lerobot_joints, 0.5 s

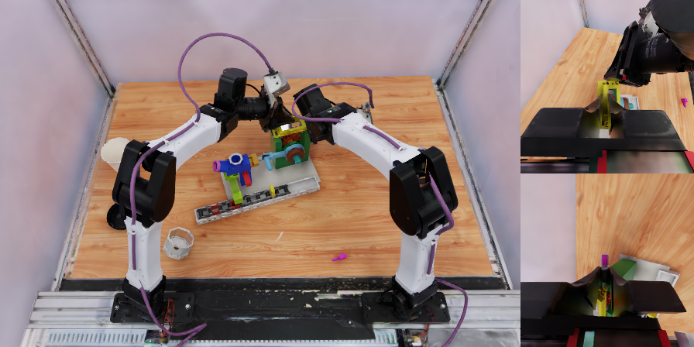R joints 30 110 89 -38 33 103, 457 -119 145, 65 -26 -71, -76 -23 -61, 18. L joints -26 117 91 2 45 17, 450 -42 191, 26 -92 -29, -96 -28 2, 8. Camera -179 3 955, 51 4 -86, 1 -100 -4
{"right_j1.pos": 29.7, "right_j2.pos": 110.1, "right_j3.pos": 89.0, "right_j4.pos": -38.0, "right_j5.pos": 33.4, "right_j6.pos": 102.6, "right_grip.pos": 21, "left_j1.pos": -26.1, "left_j2.pos": 117.3, "left_j3.pos": 90.9, "left_j4.pos": 1.9, "left_j5.pos": 45.4, "left_j6.pos": 17.3, "left_grip.pos": 9}

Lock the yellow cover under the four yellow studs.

{"right_j1.pos": 29.2, "right_j2.pos": 109.8, "right_j3.pos": 87.6, "right_j4.pos": -37.0, "right_j5.pos": 32.0, "right_j6.pos": 101.5, "right_grip.pos": 0, "left_j1.pos": -26.0, "left_j2.pos": 118.5, "left_j3.pos": 89.2, "left_j4.pos": 4.9, "left_j5.pos": 45.2, "left_j6.pos": 17.7, "left_grip.pos": 0}
